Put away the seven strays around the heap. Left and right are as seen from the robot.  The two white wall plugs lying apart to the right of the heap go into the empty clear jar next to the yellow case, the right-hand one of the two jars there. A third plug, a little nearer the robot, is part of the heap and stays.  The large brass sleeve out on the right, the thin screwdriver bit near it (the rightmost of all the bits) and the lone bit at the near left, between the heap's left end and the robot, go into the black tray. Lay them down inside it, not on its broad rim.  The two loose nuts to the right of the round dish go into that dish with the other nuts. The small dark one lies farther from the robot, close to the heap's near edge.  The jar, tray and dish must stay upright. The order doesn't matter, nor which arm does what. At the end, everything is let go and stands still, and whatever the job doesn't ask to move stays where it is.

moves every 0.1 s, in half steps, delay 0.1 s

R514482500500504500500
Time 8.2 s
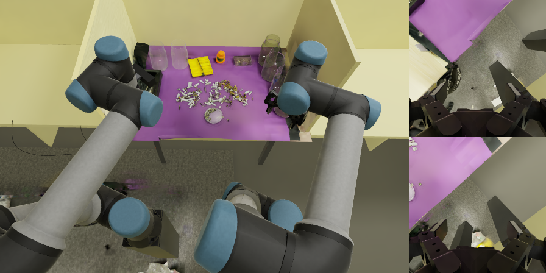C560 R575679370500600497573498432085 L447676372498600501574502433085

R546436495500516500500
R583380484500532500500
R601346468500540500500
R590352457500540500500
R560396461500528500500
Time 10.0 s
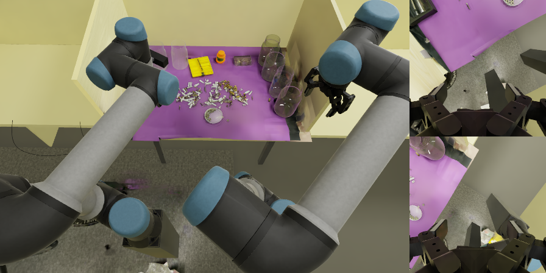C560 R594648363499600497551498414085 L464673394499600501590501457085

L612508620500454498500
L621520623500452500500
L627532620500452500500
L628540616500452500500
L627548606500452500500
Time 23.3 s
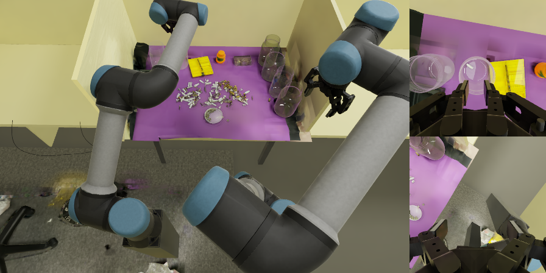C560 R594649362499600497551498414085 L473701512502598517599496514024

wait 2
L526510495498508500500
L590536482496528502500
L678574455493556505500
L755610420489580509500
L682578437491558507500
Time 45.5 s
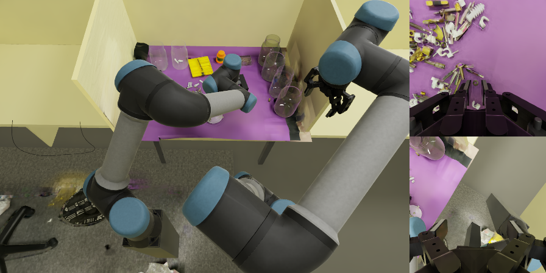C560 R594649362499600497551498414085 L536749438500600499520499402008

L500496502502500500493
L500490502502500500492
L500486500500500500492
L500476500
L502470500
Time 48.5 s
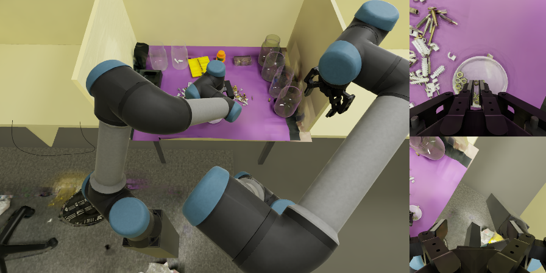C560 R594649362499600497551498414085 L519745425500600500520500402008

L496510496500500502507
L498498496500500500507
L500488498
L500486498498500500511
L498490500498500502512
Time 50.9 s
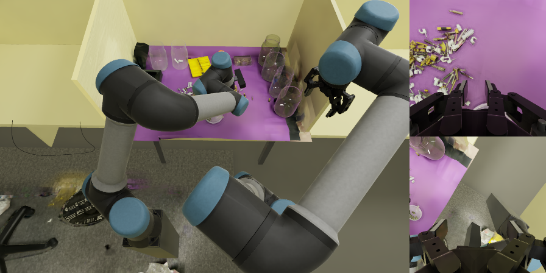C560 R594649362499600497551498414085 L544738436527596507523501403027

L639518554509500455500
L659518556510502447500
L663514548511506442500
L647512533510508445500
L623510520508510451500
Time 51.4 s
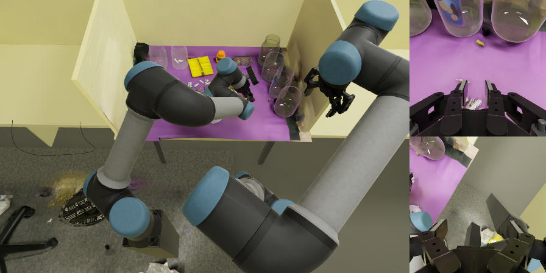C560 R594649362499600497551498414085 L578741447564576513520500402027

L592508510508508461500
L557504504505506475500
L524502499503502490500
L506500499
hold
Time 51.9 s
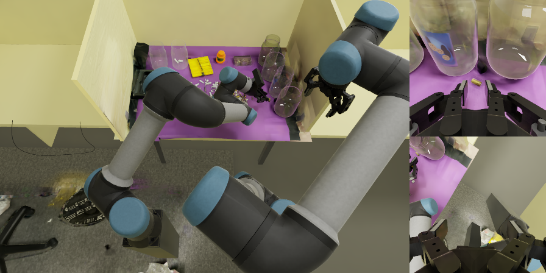C560 R594649362499600497551498414085 L588743447574566513517500401027

hold
hold
L514510502
L539532508
L547542509
L531530507
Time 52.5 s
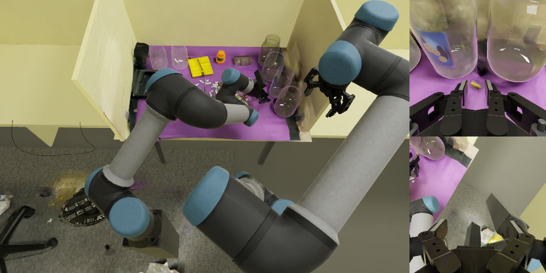C560 R594649362499600497551498414085 L593747448574566512517500401027

L510510501
hold
hold
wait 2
L500502500500500500473
L500502500500500500473
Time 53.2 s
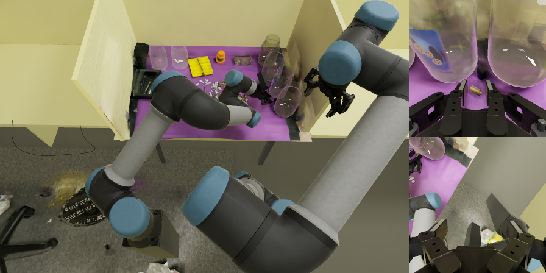C560 R594649362499600497551498414085 L594748448574566513517500401027

L500502500500500500473
L500502500500500500481
L500502500500500500481
L498502500500500500481
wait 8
L494494499
L490488499
L484480498
L480472498
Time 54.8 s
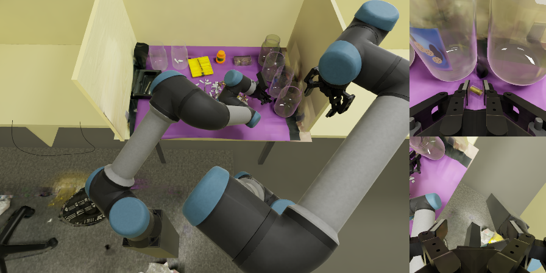C560 R594649362499600497551498414085 L592747448574566512516500401019

L476466499
L476464499
L478464499
L484470500
L490478501
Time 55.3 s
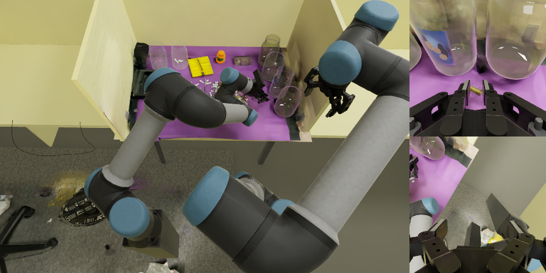C560 R594649362499600497551498414085 L588743447574566512516500401019

L496484502
L500486502
L500484504
L500484504
L500488504
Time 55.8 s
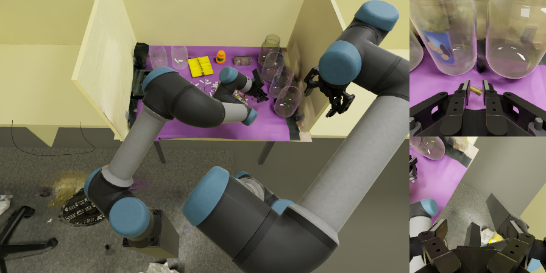C560 R594649362499600497551498414085 L587741447574566512517500401019

L502494502
L500496502
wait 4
L491500509
L460500535505498507490
L411502571512496517490
L359504601517494528490
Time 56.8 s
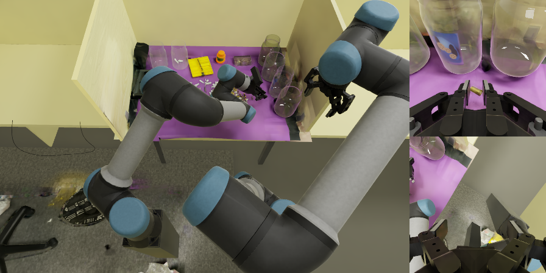C560 R594649362499600497551498414085 L581741453571568515517504402019

L311504620518494536490
L267502626519496544490
L230500620516500549490
L202496601512502553490
L303496557506502536490
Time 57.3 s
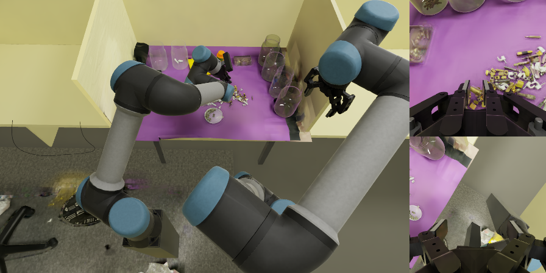C560 R594649362499600497551498414085 L527741479544586526514522404019

L295492540504504536490
L267490525498508538490
L295490520498506534490
L305486502493508531490
L295484487490510533490
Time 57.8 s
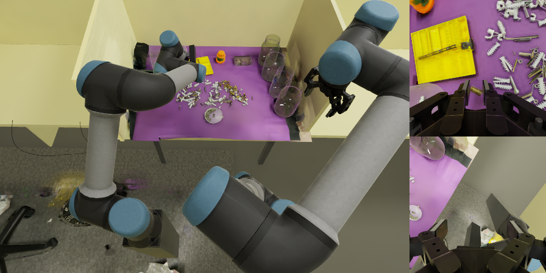C560 R594649362499600497551498414085 L484739485522594525504525403019

L239476474486514540490
L285478464486512532490
L339480466488510521490
L402488475491506513490
L456494489497504506490
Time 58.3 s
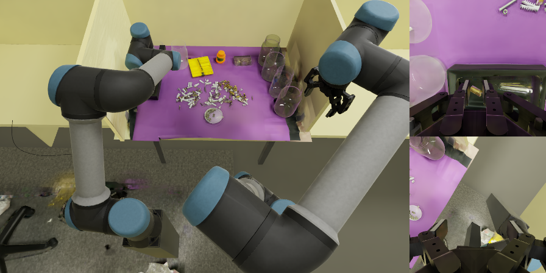C560 R594649362499600497551498414085 L438734479501599514491514401019

L489502495
hold
hold
hold
L498528504
L501574510
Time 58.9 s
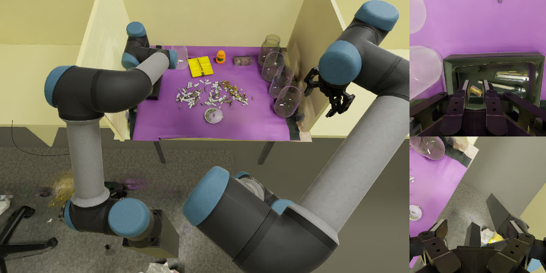C560 R594649362499600497551498414085 L437734479501599514490514402019

L501594510
L500566504
L500526498
L500510496
L500510498
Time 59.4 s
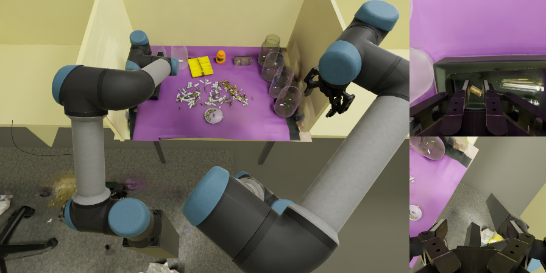C560 R594649362499600497551498414085 L438745480501599514490514402019

L500508498
L500508498
L500506498
L500504498
hold
L500502500500500500514
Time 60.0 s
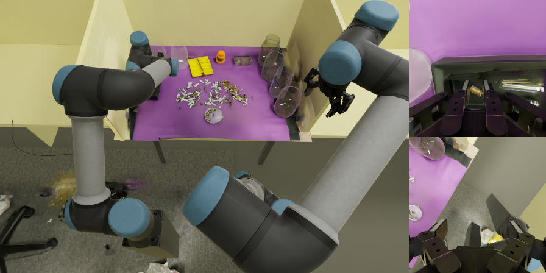C560 R594649362499600497551498414085 L438746480501599514490514401019

L500500500500500500507
L500490498500500500507
L500478496
L500468496500500500490
L500464496500500500493
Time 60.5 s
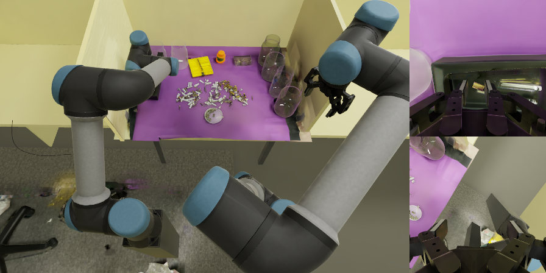C560 R594649362499600497551498414085 L437744479501599513490513401026

L500460496500500500493
L502458498
L502456500
L500462500
L500472502
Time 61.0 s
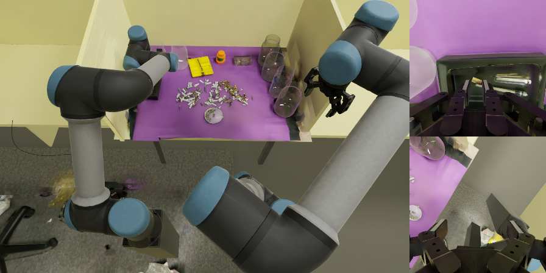C560 R594649362499600497551498414085 L437737478501599513490513401019

L500484504
L500488504
L500490504
L500490504
L500490504
L500492502
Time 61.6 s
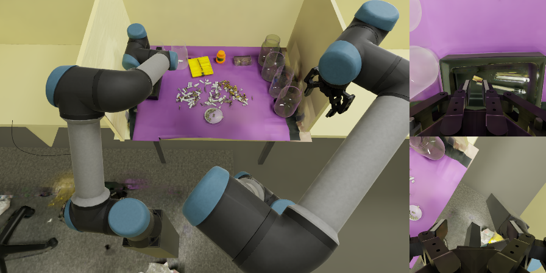C560 R594649362499600497551498414085 L437736478501599513490513401019

L500494500
L500496500
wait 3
L504502498500502500500
L515502490500510500500
L530506480498524502500
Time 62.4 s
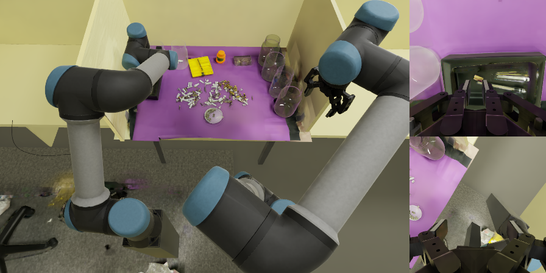C560 R594649362499600497551498414085 L439735477501599513486513402019

L545508469496538504500
L558512459495550507500
L566512448495558507500
L574514439495566507500
L575516433494570505500
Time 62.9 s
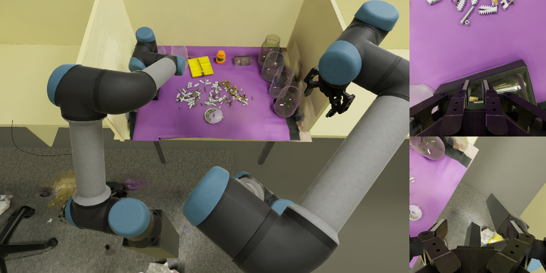C560 R594649362499600497551498414085 L452738467501600509446508416019

L576518429494574505500
L574518425493576505500
L571518421493576507500
L565516420494574505500
L558516423494570503500
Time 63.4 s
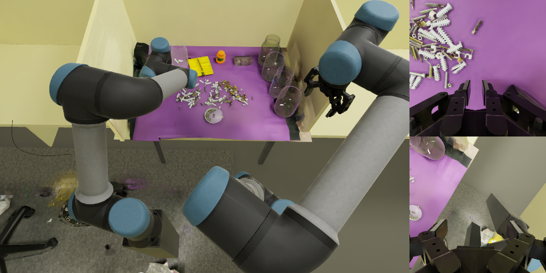C560 R594649362499600497551498414085 L467741450501600504409502460019

L550514430494564503500
L543514437494556503500
L534512446496546502500
L525510459496536500500
L515506474498522500500
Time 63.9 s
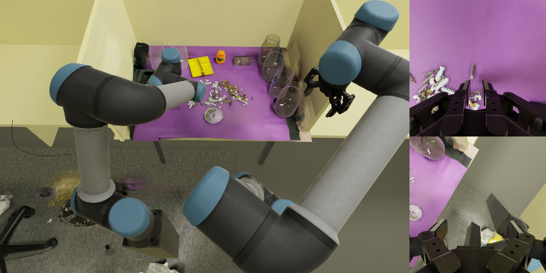C560 R594649362499600497551498414085 L475743439500600500400500495019

L509504487498510500500
L503502494
L502502496
L502504498
L502504498
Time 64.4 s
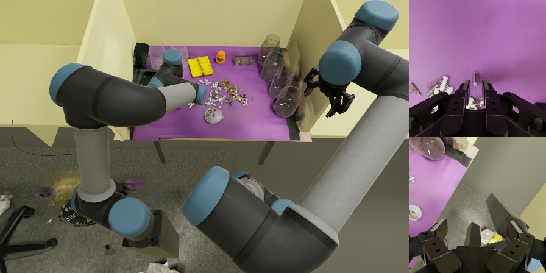C560 R594649362499600497551498414085 L476744437500600500400500499019

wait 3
L502514498
L502538498
L502548498
L500534498
L500512498
hold
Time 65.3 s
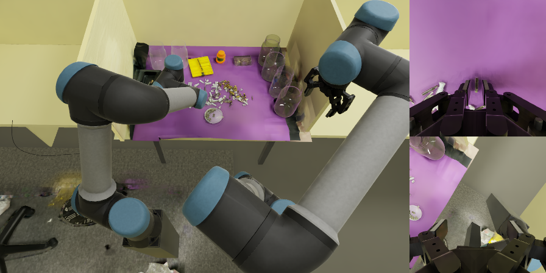C560 R594649362499600497551498414085 L476749437500600500400500499019

hold
hold
L500502500500500500481
L500500500500500500481
L500500500500500500482
L500500500500500500495
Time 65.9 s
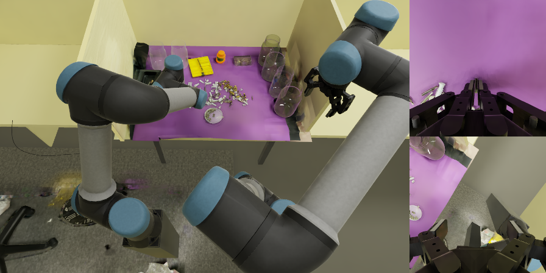C560 R594649362499600497551498414085 L476750437500600500400500499005

L500492500500500500495
L500484500500500500495
L500472500
L500466502
L500460504
L503472506
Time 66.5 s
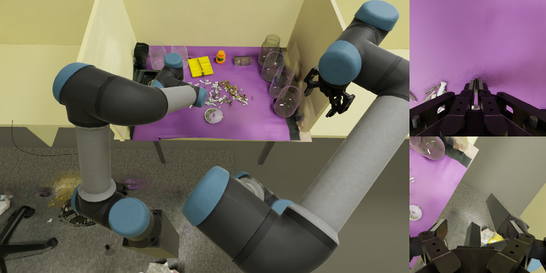C560 R594649362499600497551498414085 L476745436500600499400500499005

L503482506
L501490506
L501492506
L501492506
L500494504
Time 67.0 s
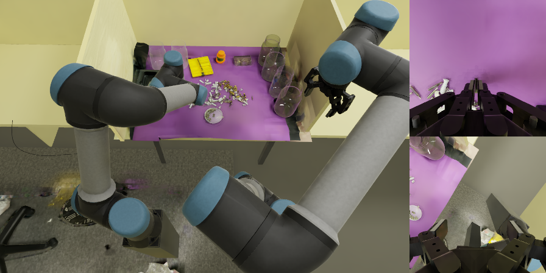C560 R594649362499600497551498414085 L476744437500600499400500499005

L500496502
hold
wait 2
L481494530506496497495
L432484607515484494495
L357472690529472493495
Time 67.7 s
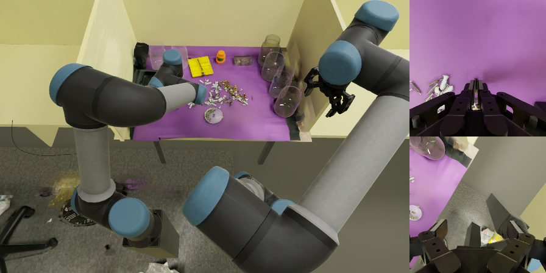C560 R594649362499600497551498414085 L473742443502600503400502496005

L289466732538462494495
L346478649526474497495
L348482616522478497495
L386490576516486498495
L403494564514488498495
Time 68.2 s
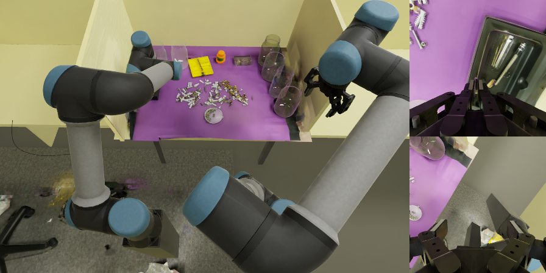C560 R594649362499600497551498414085 L435735480502596526403509476005

L475506513
L500508498
L500508498
L500508498
L502506498
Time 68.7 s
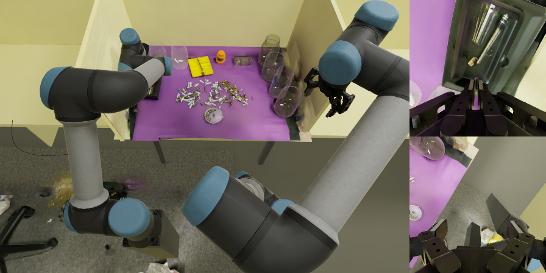C560 R594649362499600497551498414085 L432735482502596528404509475005

L500504498
L500504498
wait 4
L501520506
L502554516
L502568520
L502544514
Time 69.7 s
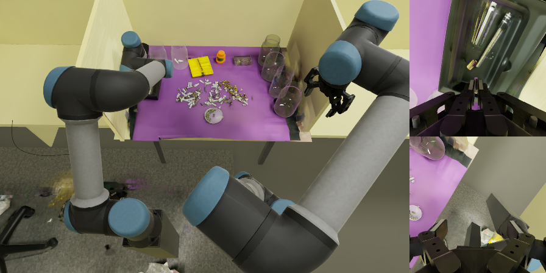C560 R594649362499600497551498414085 L432743484502596527404509475005

L501512506
L500496504
L500496504
hold
hold
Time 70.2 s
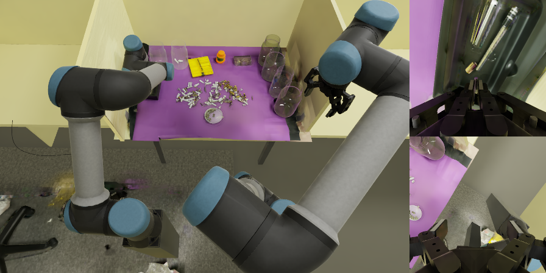C560 R594649362499600497551498414085 L432745485502596528404509475005

L500498500500500500514
L500498500500500500514
L500486496500500500514
L499474494500500500505
L499466490
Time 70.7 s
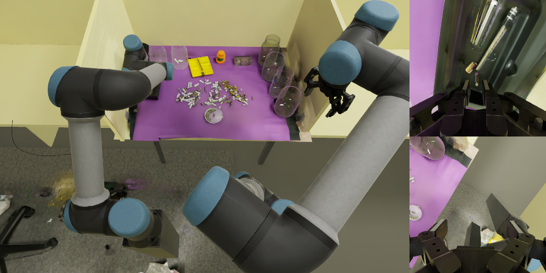C560 R594649362499600497551498414085 L432742484502596528404509475019

L499466490
L499466488
L501464488
L501472490
L499484494
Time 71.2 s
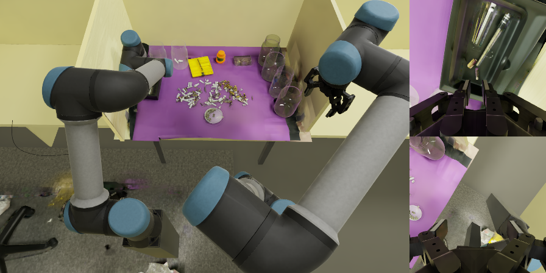C560 R594649362499600497551498414085 L432736482502596528404509475019

L500494496
L500496498
L500496498
L500496498
L500496498
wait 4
L523502503498500500500
L584506514494504499500
